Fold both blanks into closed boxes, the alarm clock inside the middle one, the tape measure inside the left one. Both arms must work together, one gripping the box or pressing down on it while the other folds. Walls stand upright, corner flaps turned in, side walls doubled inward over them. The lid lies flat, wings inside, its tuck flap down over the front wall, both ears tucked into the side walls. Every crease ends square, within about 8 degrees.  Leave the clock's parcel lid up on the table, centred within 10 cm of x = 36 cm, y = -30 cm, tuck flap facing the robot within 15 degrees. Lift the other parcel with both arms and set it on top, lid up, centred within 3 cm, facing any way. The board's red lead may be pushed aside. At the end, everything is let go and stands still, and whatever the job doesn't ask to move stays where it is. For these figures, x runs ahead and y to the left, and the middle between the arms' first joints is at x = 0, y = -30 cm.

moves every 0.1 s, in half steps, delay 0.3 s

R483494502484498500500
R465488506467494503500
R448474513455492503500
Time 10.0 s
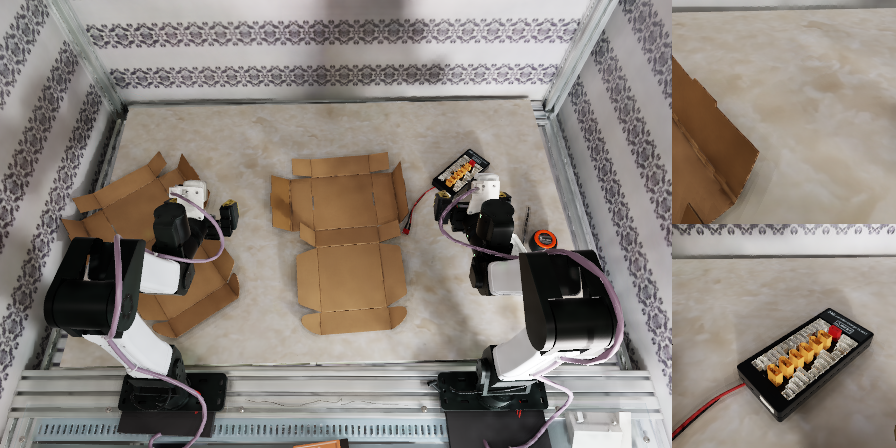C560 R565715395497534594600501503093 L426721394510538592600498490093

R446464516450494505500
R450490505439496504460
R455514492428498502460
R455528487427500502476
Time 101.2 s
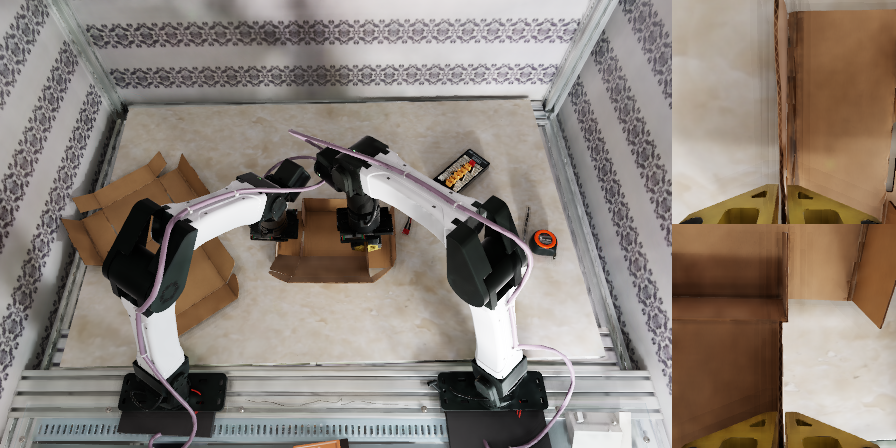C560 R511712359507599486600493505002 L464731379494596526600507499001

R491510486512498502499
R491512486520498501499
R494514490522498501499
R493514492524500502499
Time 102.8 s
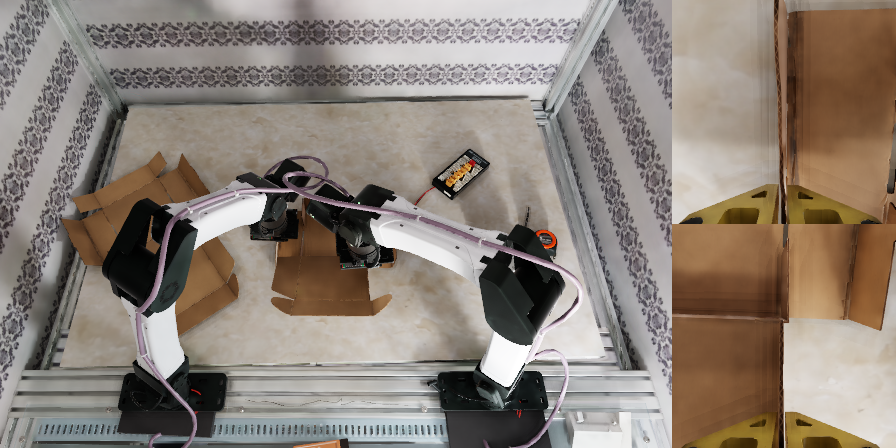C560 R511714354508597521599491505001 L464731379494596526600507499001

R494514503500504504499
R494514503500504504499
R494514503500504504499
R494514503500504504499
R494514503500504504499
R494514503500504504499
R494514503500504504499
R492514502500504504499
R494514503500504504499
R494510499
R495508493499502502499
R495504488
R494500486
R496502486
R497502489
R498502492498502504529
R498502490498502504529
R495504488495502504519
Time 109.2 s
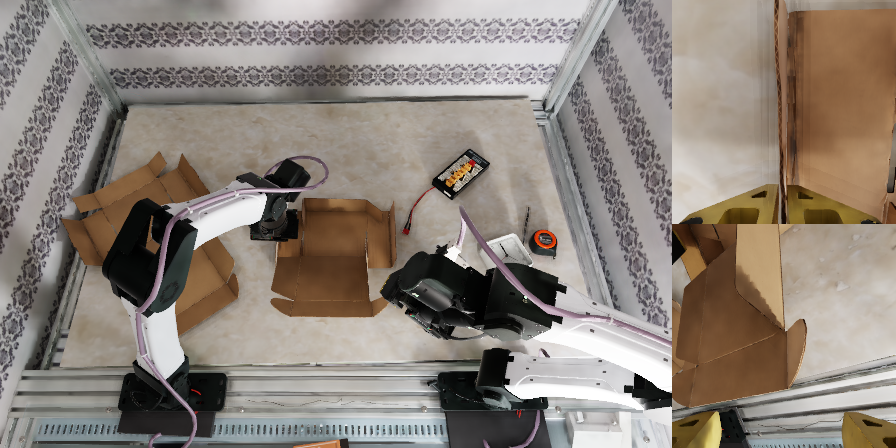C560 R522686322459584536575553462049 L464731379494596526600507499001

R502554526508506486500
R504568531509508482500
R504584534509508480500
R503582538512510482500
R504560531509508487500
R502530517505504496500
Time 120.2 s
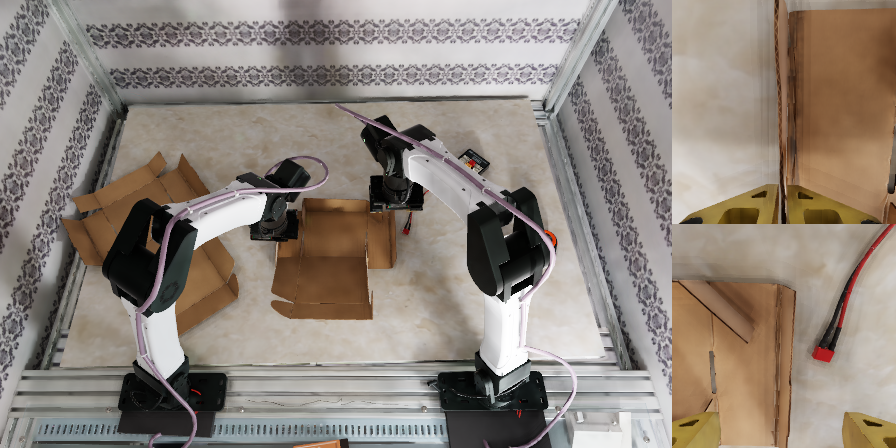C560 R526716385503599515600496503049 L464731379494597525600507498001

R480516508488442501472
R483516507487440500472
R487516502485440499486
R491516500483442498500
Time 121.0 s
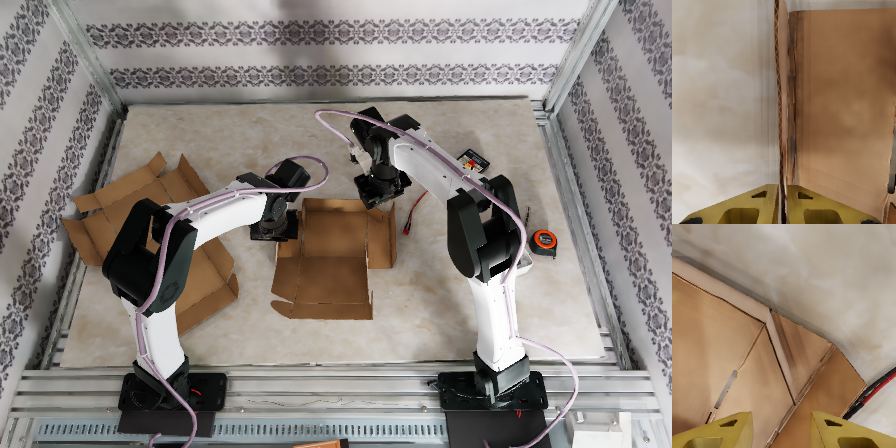C560 R518721393496600509584499553022 L464731379494597525600507498001

R505512487484470496500
R512508482488492498500
R517502477490502497500
R516502479490504497500
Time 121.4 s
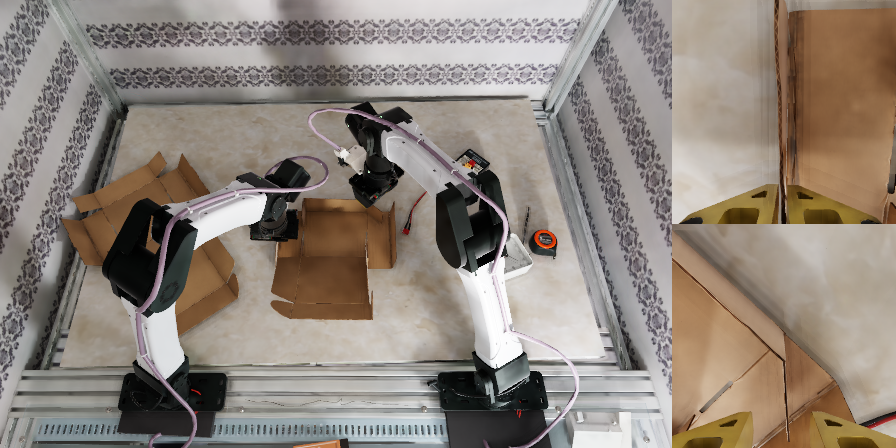C560 R515723396495600504569500572022 L464731379494597525600507498001

R517518477490504497500
R519534474488504496500
R519544474488504496500
R514544482492504498500
R509540491
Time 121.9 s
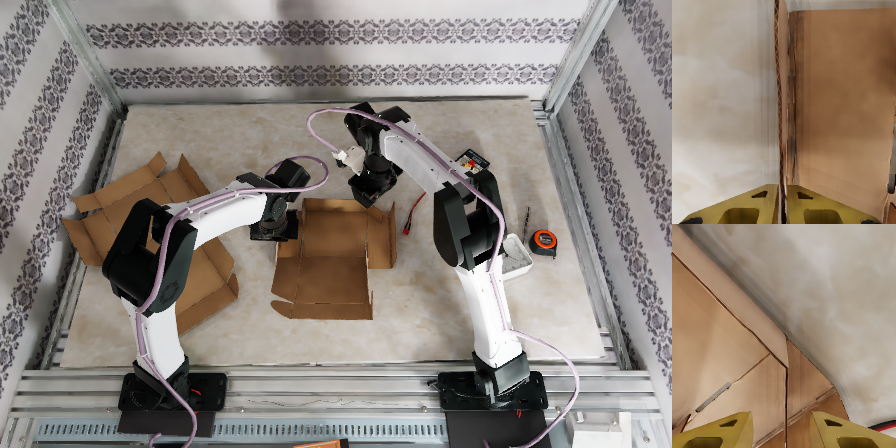C560 R516724395496600503569501573022 L464731379494597525600507498001

R508542493
R508532493
R509522491496504500500
R507514490496504500500
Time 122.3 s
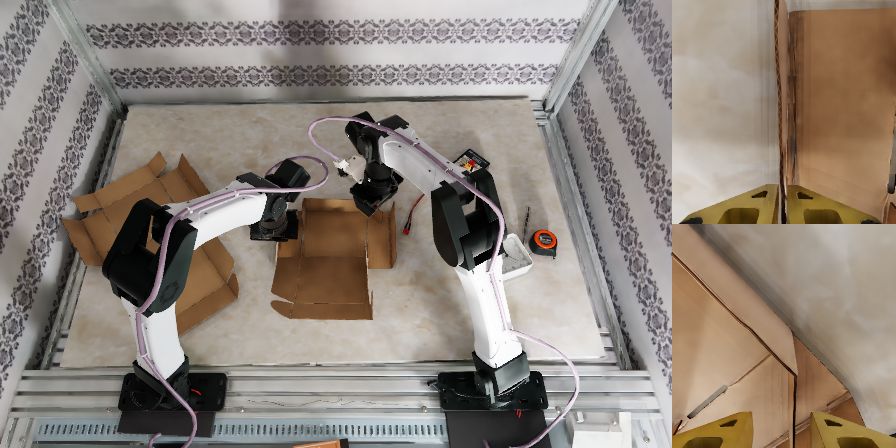C560 R516729393497600501569501573022 L464731379494597525600507498001

R510514490496504500500
R509514487494504499500
R509512487494504499500
R511512488494504499478
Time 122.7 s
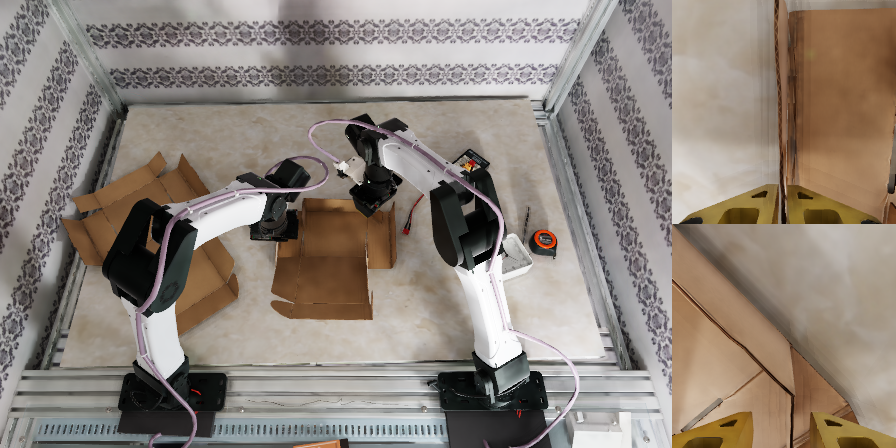C560 R516730394497600502569501573022 L464731379494597525600507498001

R510510490494504499478
R506506492496504500493
R500504491 L504498502
R500504491 L504498502
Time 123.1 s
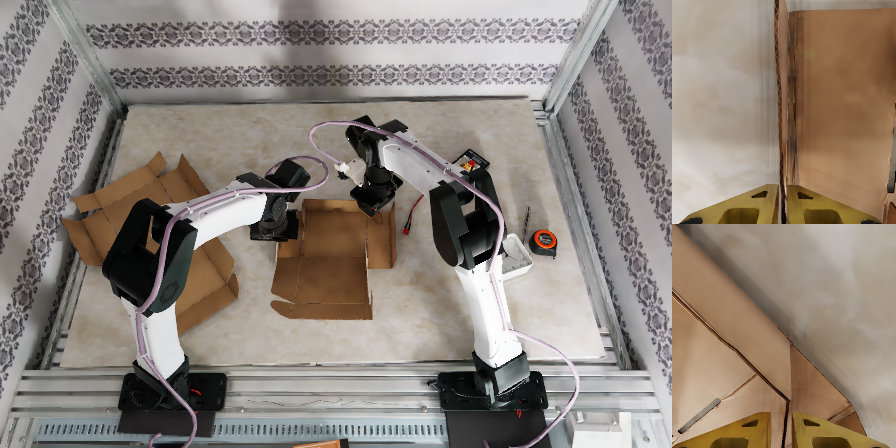C560 R517731394497600501569501572001 L464731379494597525600507498001

R500504491 L504498502
R497500489497518501499 L504500502
R492498489499534502499 L504500502
R489496487502544501499 L504500502
R487496486502544501499 L504500502
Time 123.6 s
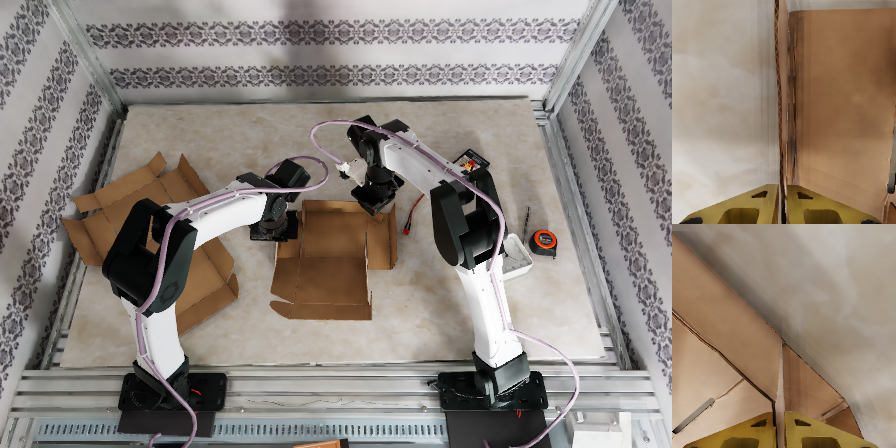C560 R517731394497600501571502571001 L464731379494597525600507498001

R490494488503544499499 L504500502
R490494490502544496499 L504498502
R490496490503544495499 L504500502
R490494490503542495499 L504500502
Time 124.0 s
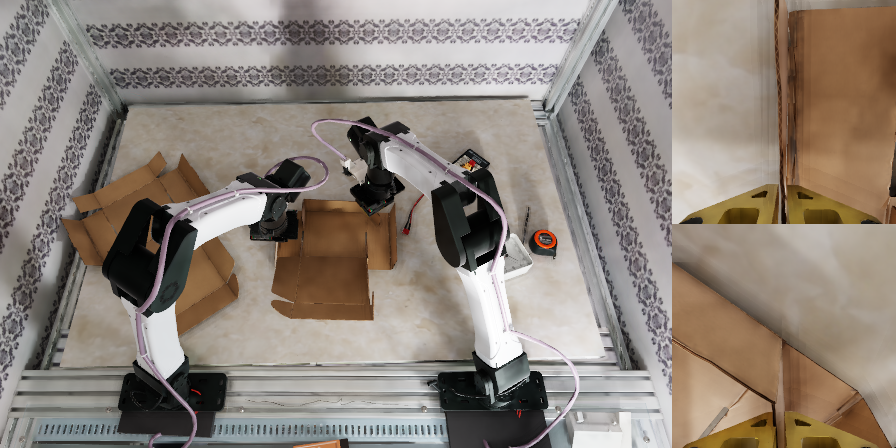C560 R516731393495600502584503554001 L464731379494597525600507498001

R490496490503542495499 L504498502
R490496490504542493499 L504498502
R489496492504542493499 L504500502
R488496493504540493499 L503500504
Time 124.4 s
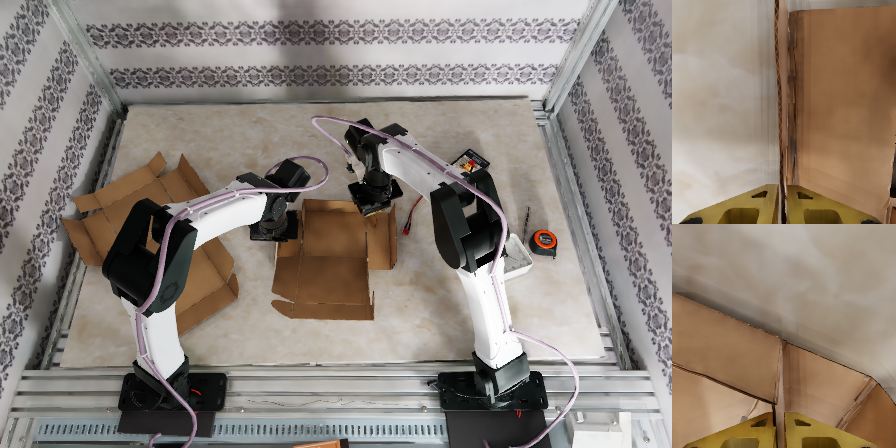C560 R515731392495600502594504535001 L464731379494597525600507498001

R485496494504540493499 L503500504
R484496496502540492499 L504500502
R486498497502540492499 L504498502
R484498496502540492499 L503500504
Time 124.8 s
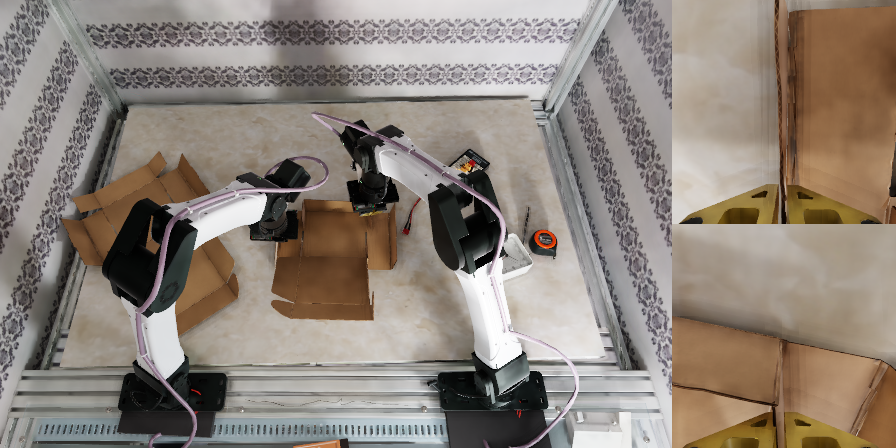C560 R513731392497600504599503515001 L464731379494597525600507498001

R488498496501524494499 L504500502
R490498497501506494499 L503500504
R493498496499498493499 L503500504
R495498497499496493499 L503500504
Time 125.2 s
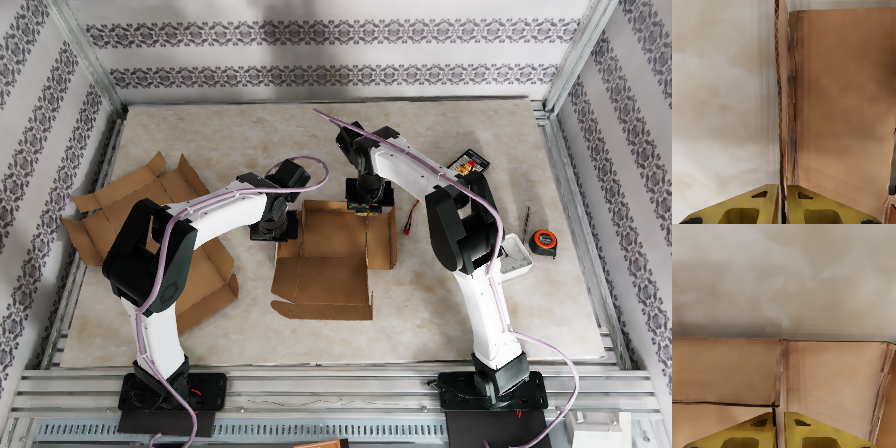C560 R512731392498600505600502496001 L464731379494597525600507498001

R495498497499496493499 L503498504
R496498495501496494499 L503498504
R496498495501496494522 L503500504
R496498495501496494522 L503500504
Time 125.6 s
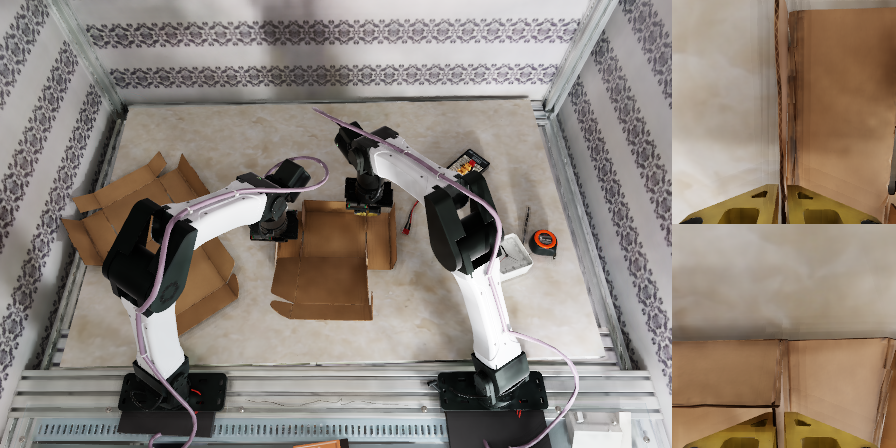C560 R512731392498600505600502495001 L464731379494597525600507498001

R496498498501496494515 L504500502
R501496503 L503498504
R504492509 L503500504
R505492507 L503500504
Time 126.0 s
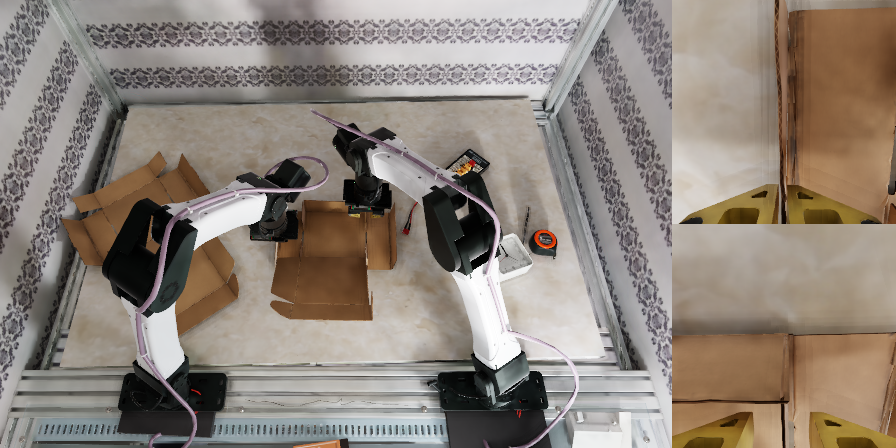C560 R511732390499600503600501497022 L464731379494597525600507498001

R503466506 L503500504
R504440505 L503500504
R503422504 L503500504
R505422498 L503498504
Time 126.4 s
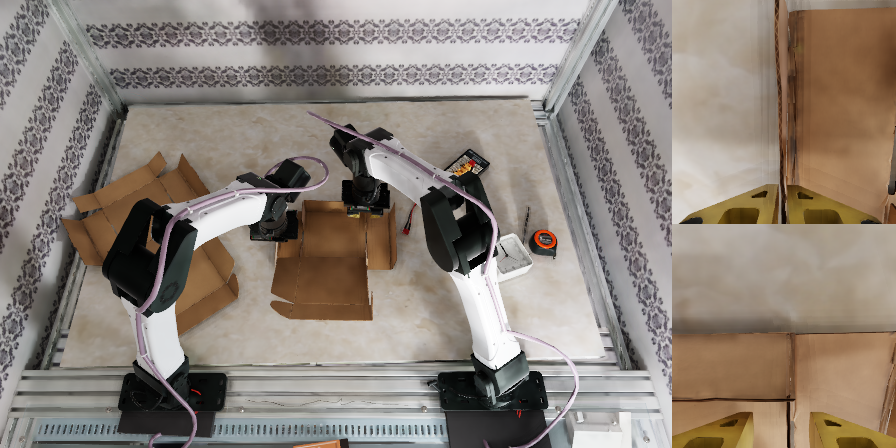C560 R511732391501600504600499497022 L464731379494597525600507498001

R509450491 L503500504
R510476490 L504498502
R510492490 L503500504
R507494495 L503500504
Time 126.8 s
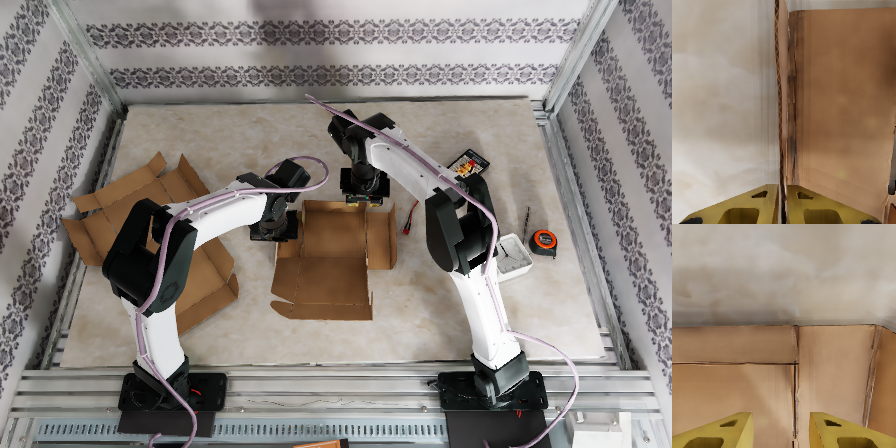C560 R510721393501600506600500497022 L464731379494597525600507498001

R533486486505498496528 L503500504
R557480478510498490528 L503498504
R569472473516496488514 L503498504
R549454492522494496500 L503498504
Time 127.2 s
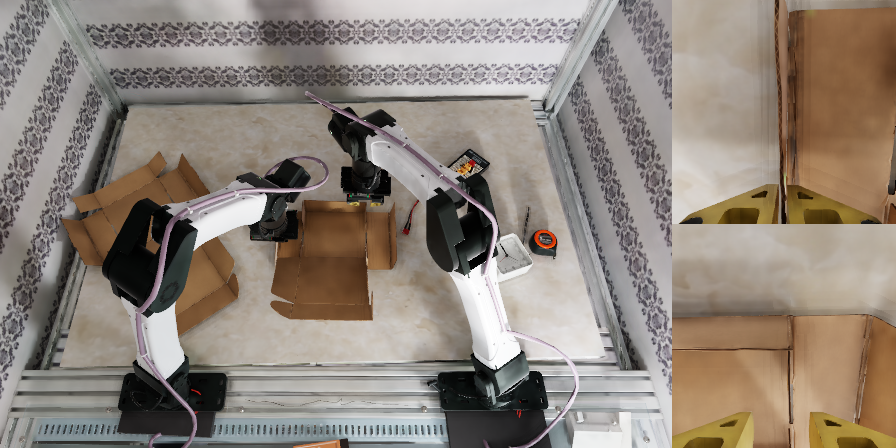C560 R511722391502600504600498497035 L464731379494597525600507498001

R539448507525494500500 L503498504
R535456512524496502500 L503500504
R536466505519498499500 L503500504
R532470504518498500500 L503500504
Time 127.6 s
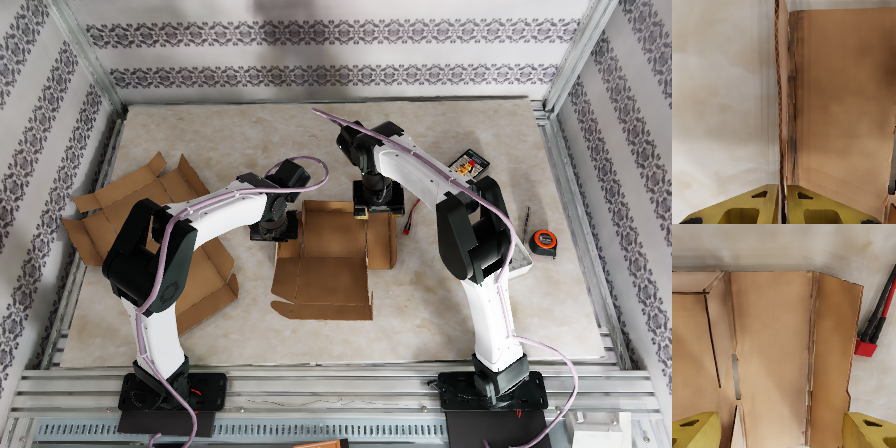C560 R520721385510599506599490500049 L464731379494597525600507498001

R526468507517498502500 L503498504
R524468506516498504500 L503498504
R522470510516498504500 L503498504
R510474510513498505500 L503498504
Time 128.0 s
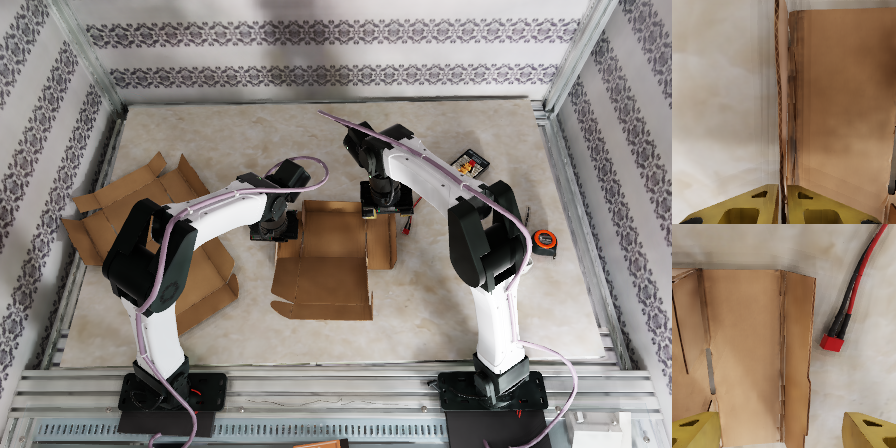C560 R524719383513599508599487500049 L464731379494597525600507498001

R498478512511498506500 L503500504
R493478512510498507500 L503498504
R495478513510500507500 L503498504
R495478513510500507500 L503498504
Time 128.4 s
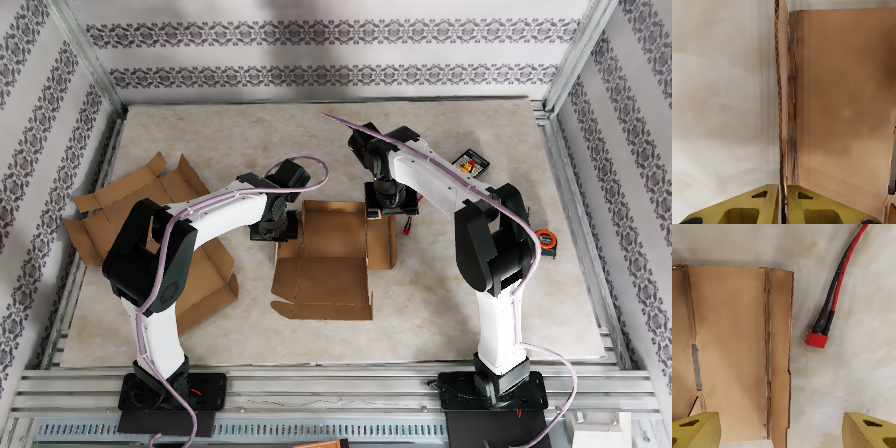C560 R526718383514599510599486501049 L464731379494597525600507498001

R495478513510500507500 L503500504
R493478512510500507500 L503500504
R493478512510498507500 L503498504
R493480512510500507500 L503498504
R494480511510500507500 L503498504
R495482509508500506500 L503500504
R500490504 L503498504
L503500504
R503506499 L503500504
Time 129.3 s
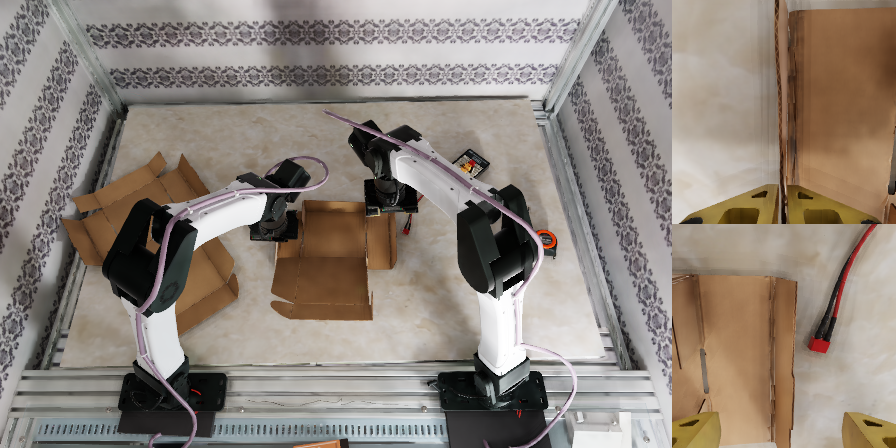C560 R525716384512598514599488500049 L464731379494597525600507498001

R502508496 L503498504
R500508496 L503498504
R500508496 L503498504
R500508496 L503498504
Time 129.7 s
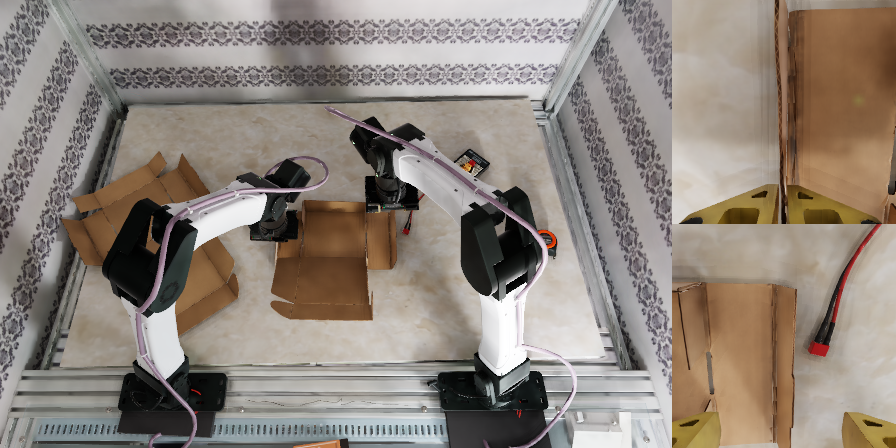C560 R525715385511598516599489500049 L464731379494597525600507498001

R500508496 L503500504
R502508496 L503498504
R502506496 L503500504
R502504496 L503498504
R501504498 L503498504
R501504498 L503500504
L503500504
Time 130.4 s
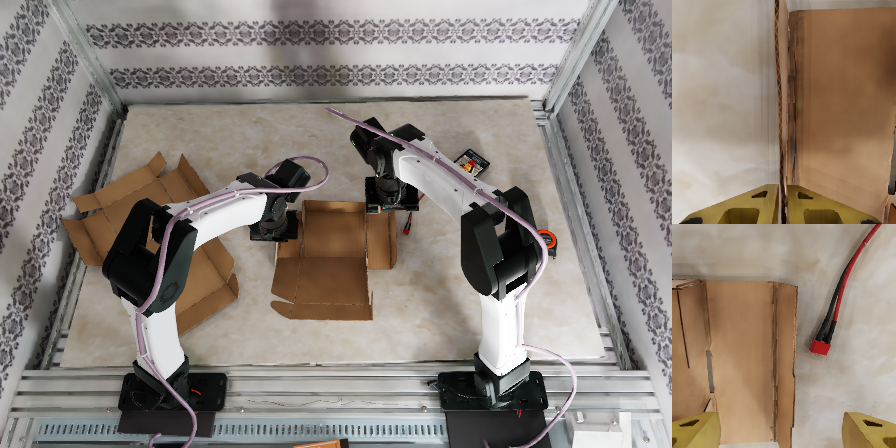C560 R525715384510598515599490500049 L464731379494597525600507498001

L503498504
R502532496488500501500 L503498504
R503560495480502503500 L503498504
R503564495478502502500 L503500504
R503576495476502503500 L503498504
R499572497478500504500 L503498504
R498556499485500503500 L503498504
R498554499485500503500 L503500504
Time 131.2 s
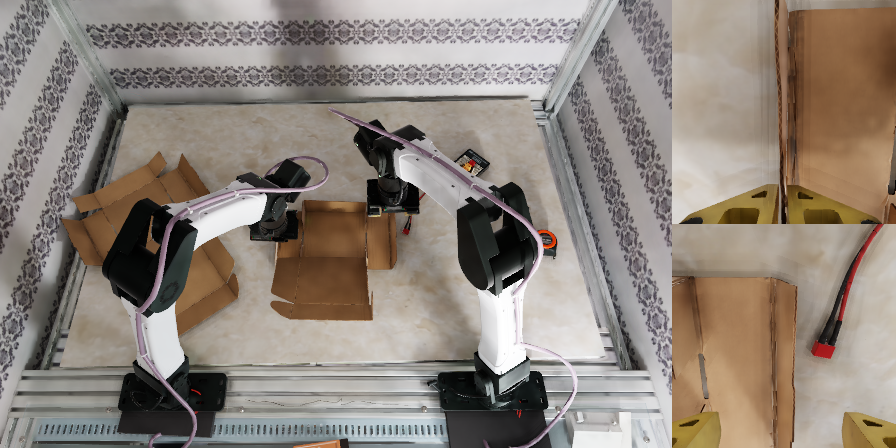C560 R526722384509599508600491500049 L464731379494597525600507498001

R496548498487500502500 L503500504
R498550499487500502500 L503500504
R500546500487500502500 L503498504
R498538499488500501500 L503500504
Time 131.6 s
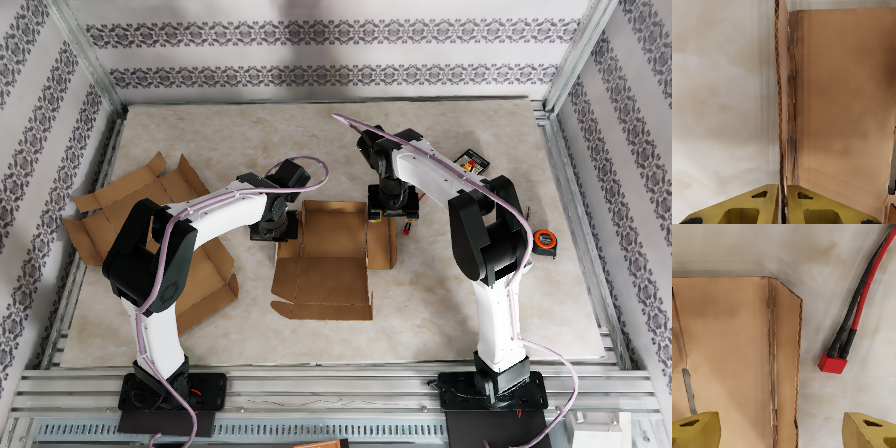C560 R526728385507600502600493499049 L464731379494597525600507498001

R498528499493500501500 L503498504
R497518501496498498500 L503498504
R497512501 L503500504
R498512499 L503500504
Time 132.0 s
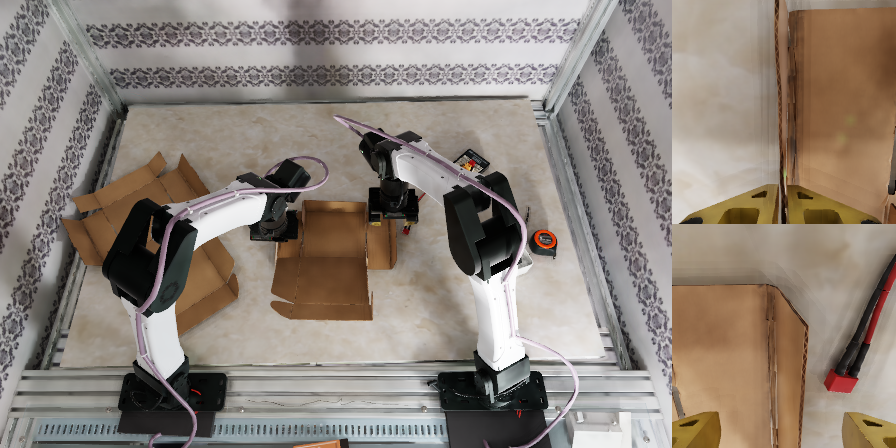C560 R526731385506600499600494499049 L464731379494597525600507498001

R494506499 L503498504
R491500500 L503498504
R491500500 L503498504
R491502500 L503500504
R493504496 L503500504
R496504495 L503498504
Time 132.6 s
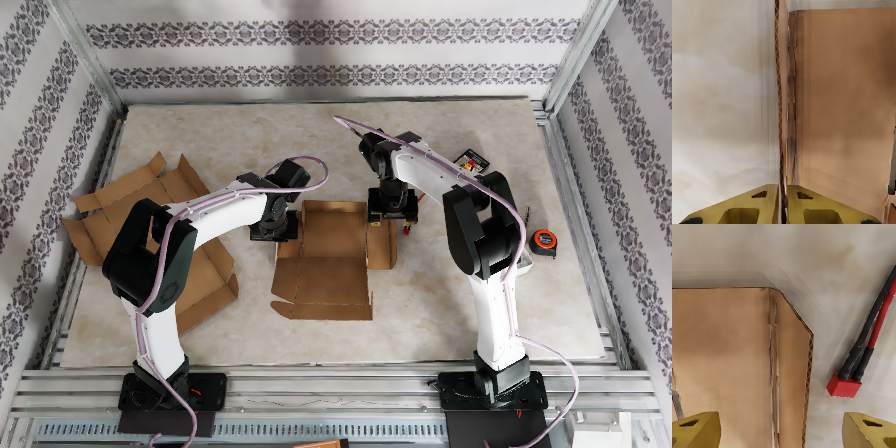C560 R526732386505600499600495499049 L464731379494597525600507498001

R496506495 L503498504
R496504495 L503498504
R498506495496500498460 L503500504
R501506494496500498460 L503500504
R500504491496500498470 L503498504
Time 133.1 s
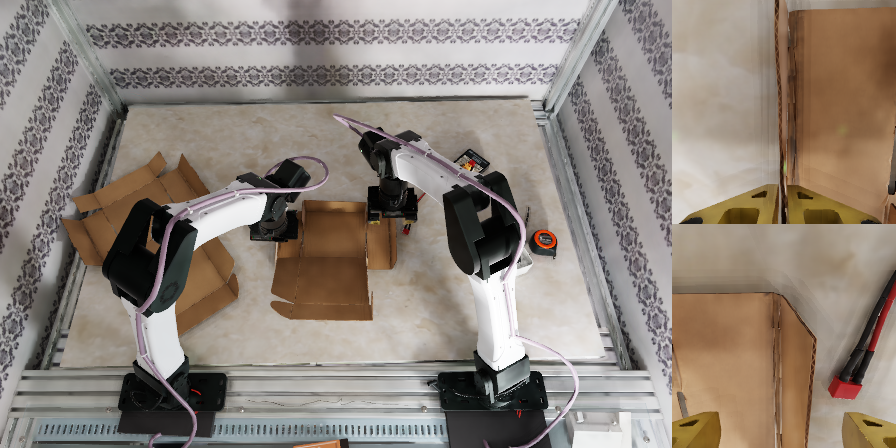C560 R526731386505600500600495499049 L464731379494597525600507498001

R501504494496500498490 L503498504
R500504496 L503500504
R500504496 L503498504
R500502496 L503498504
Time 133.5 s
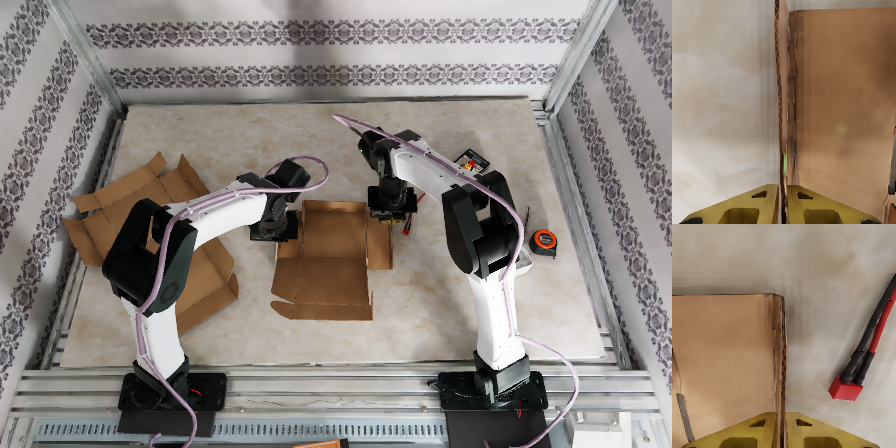C560 R526731386506600499600494499001 L464731379494597525600507498001

R501502494 L503500504
R502502492 L503500504
R502502492 L503498504
R502502492 L503498504
R501502494 L503498504
R501502494 L503500504
R501502494 L503498504
R501502494 L503498504
R503502495 L503500504
R503502495 L503500504
R503502495 L503498504
R501502494 L503498504
R503502495 L503500504
R503502495 L503498504
R503502495 L503500504
R503502495 L503500504
R503502495 L503498504
R501502494 L508476502504500488500
R501502494 L512450502504502480500
R503502495 L521438502505502482500
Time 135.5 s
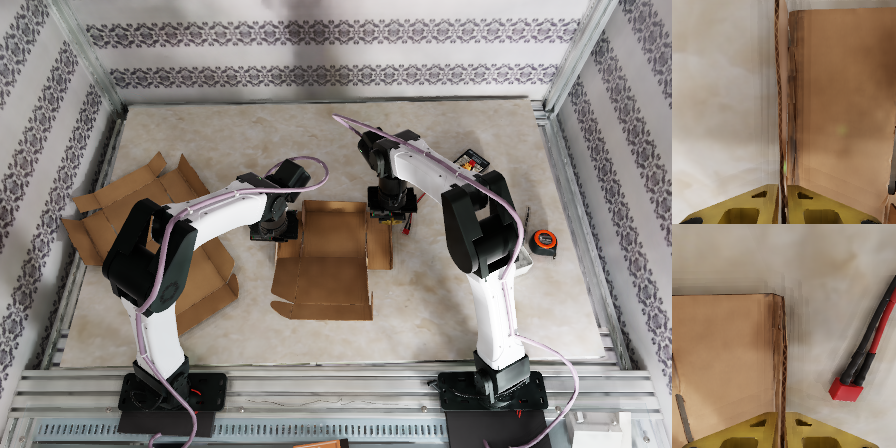C560 R526732386506600499600494500001 L464731379494597525600507498001

L530424503505502487500
L542418507506502489500
R498498508 L551412511507502490500
R497498510 L565418514508502489500
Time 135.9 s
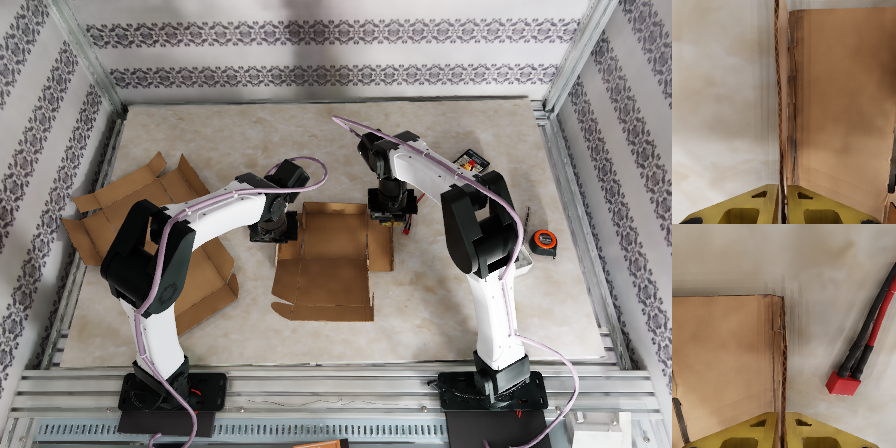C560 R526732385507600497600493500001 L464731377495597523600505498001

R493498512504502505499 L576426518512502486500
R492500516506502506499 L586442521513504484500
R488500518507502508499 L597456527515504481500
R485500519508502511499 L587460528515504476500
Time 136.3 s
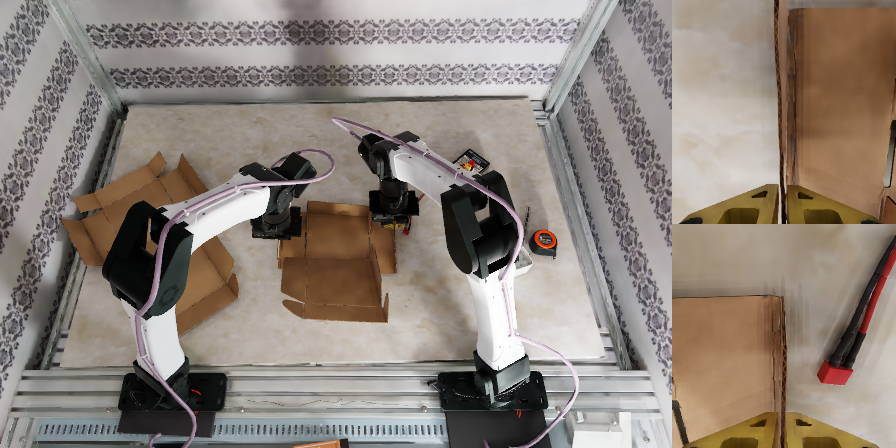C560 R528732383509599495600491501001 L466724376492598520600509499001

R484500521508502511499 L580462529513504471500
R482500520508504511499 L577458530513506466500
R483500518508504511499 L578458533516506466500
R483500518508504511499 L580458534516506466524
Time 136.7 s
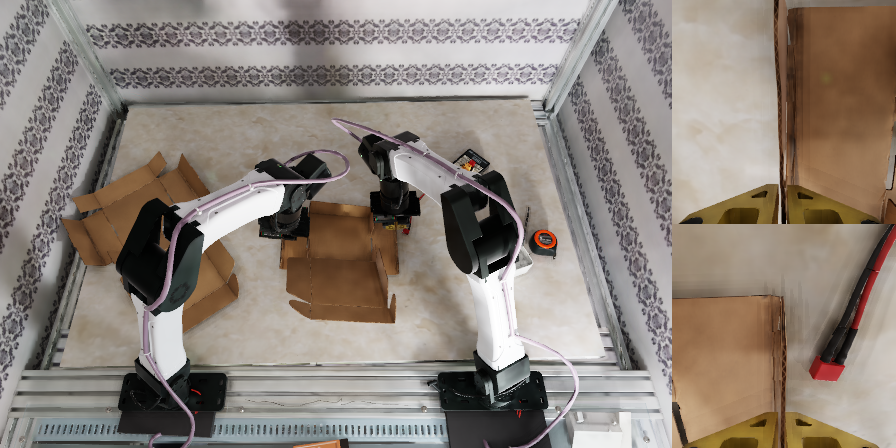C560 R528732383511599494599489501001 L468723375484597519599517499001

R482500520508504511499 L580458534516506466524
R483500518508502511499 L571458536517506468516
R485500519507500508499 L551456550522502476500
R485500519507500508499 L532460551523500483500
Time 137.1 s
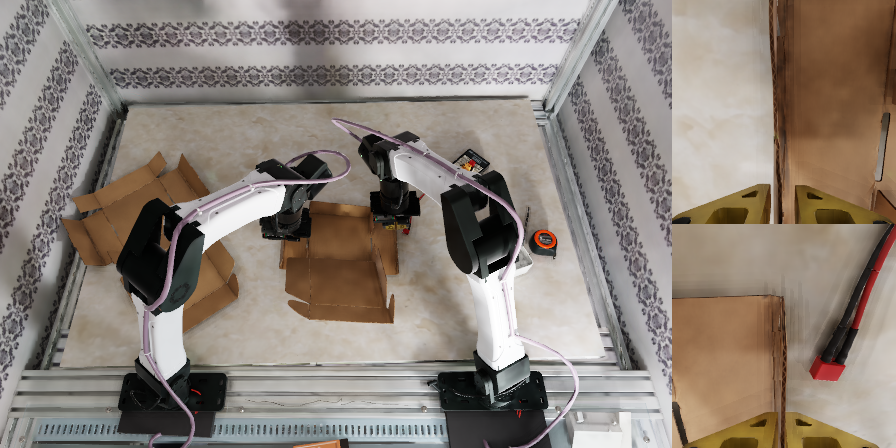C560 R528732383511599494599489501001 L471724373487598517599513498015

R485500519507498508499 L519468542522498489500
R485500519507498508499 L507444529516498495516
R486500518507498508499 L501416519513500498516
R488500518507498508499 L479406514510498498540
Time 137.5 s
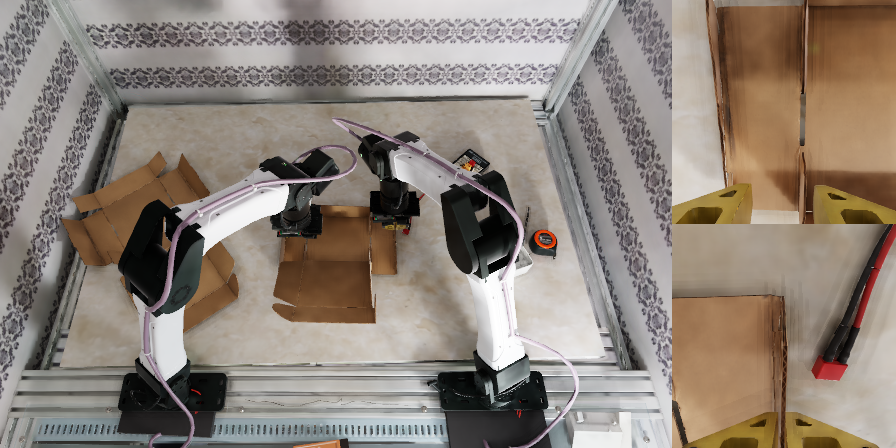C560 R528732383510599494599490499001 L478721375498598519600503496023

R486500518507498508499 L450420500503496504537
R488500518507498508499 L418456483498498508521
R488500518507498508499 L410480481495500509500
R489500517507498508499 L417496476495504509500
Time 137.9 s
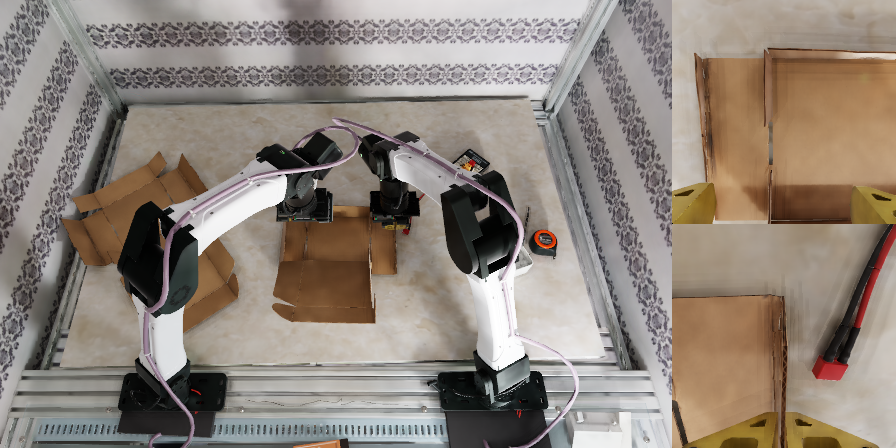C560 R528732383510599494599490499001 L482711380504596527600497497063

R489500517507498508499 L441504475494506511500
R489500517505498507499 L453506477495508509500
R489500517505498507499 L457502479496508507500
R489498517507498508499 L451500481497506505500
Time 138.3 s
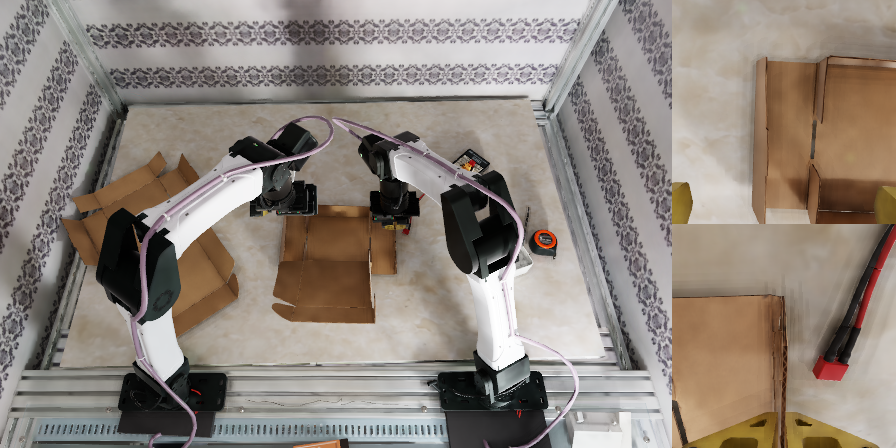C560 R528732383510599494599490499001 L471707381502596527600498501075

R489498517505498507499 L454496484498504504500
R489500517505498507499 L463494485498506504500
R489498517505498507499 L467496485499506502500
R489498517505498507499 L472498485499506502500
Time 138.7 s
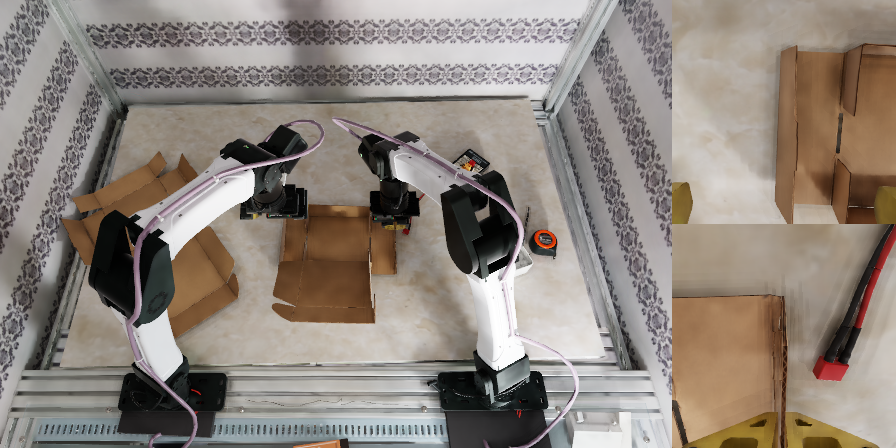C560 R528732383510599494599490499001 L466709379500597525600500501075

R489498517505498507499 L482498486499506502500
R489498517505498507499 L496494491501508503500
R489498517505498507499 L498494492501508503500
R489498517505498507499 L496494491501508503500
